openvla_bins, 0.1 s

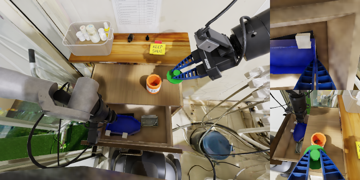R 141 -54 387, -71 33 63, -6 -91 41, 22. L -135 152 579, 6 45 89, -99 -10 11, 3. Camera 444, -9 -40 -91

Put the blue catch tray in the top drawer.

115 127 130 128 127 128 0 128 128 128 128 128 128 36
